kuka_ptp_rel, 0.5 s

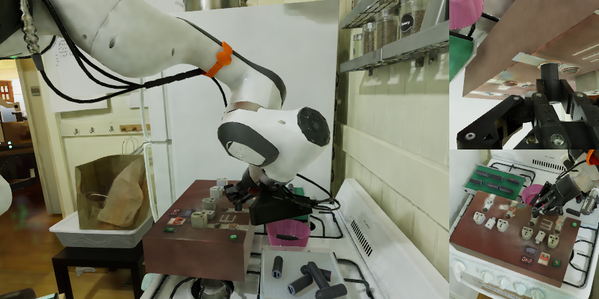R joints -28 16 17 -114 48 108 -125, 565 68 151, -2 78 -63, -100 1 3, 21. Camera 278 -530 420, 38 90 -20, 92 -39 -4

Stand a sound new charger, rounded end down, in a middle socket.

PTP_REL {A1 0.06, A2 0.17, A3 -0.05, A4 0.03, A5 -0.13, A6 0.15, A7 -0.13}
GRIP(37.3)
